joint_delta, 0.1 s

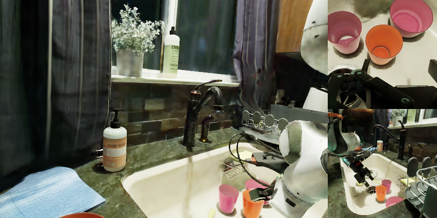R joints 7 22 8 -158 -121 134 -14, 359 -7 -98, 50 -47 -72, -58 -80 12, 88. Camera 122 615 287, 81 -56 -18, -55 -83 8

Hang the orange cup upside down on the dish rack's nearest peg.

R504539497517457472525500
